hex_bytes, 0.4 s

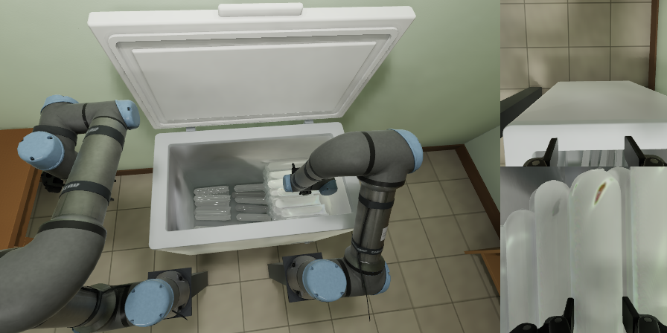R 334 1189 368, -10 98 -19, -8 18 98, 45. L -434 778 228, 0 100 0, -10 0 99, 64. Camera 1688, 5 92 39, 100 -5 0

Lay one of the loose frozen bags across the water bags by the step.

8027FA7F4800800800F20800800800800800800457
